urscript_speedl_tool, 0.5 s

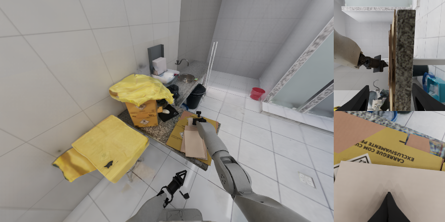R 302 798 667, 6 72 69, 100 1 -9, 0. L 126 807 198, 75 1 67, 0 100 -2, 53. Base. Camera 823, 0 70 72, 100 0 0

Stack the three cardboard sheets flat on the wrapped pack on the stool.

speedl(in_tool([-0.047, -0.007, -0.045, 0.00, 0.01, -0.01]), a=5) # right
rq_move(255) # right
speedl(in_tool([0.000, 0.000, 0.000, 0.00, 0.00, 0.00]), a=5) # left
rq_move(101) # left
set_base([0.000, 0.000, 0.000])
